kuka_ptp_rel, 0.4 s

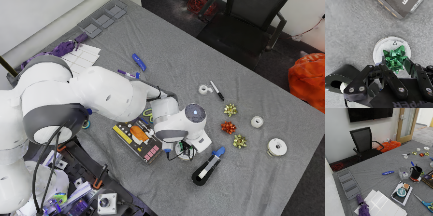R joints -18 32 -14 -117 15 148 12, 496 -324 68, 0 0 -100, 84 55 0, 44. Camera 193 -443 1052, 35 29 -89, 64 -77 0

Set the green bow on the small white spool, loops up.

PTP_REL {A1 0.08, A2 -0.31, A3 0.02, A4 -0.74, A5 0.15, A6 0.93, A7 0.00}
GRIP(86.1)
